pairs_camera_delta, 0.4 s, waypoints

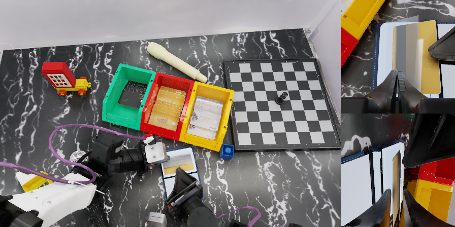R 21 170 710, -60 -47 64, -11 -75 -65, 14. L -13 127 727, 90 -4 43, 21 91 -35, 0. Camera 753, -1 -41 -91

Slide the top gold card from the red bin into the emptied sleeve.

R: position x=-1 y=-1 z=+2 rotation rx=-0.2 ry=+0.1 rz=+0.1 grip=+1 | L: position x=-3 y=+13 z=+6 rotation rx=-2.9 ry=-1.2 rz=+1.1
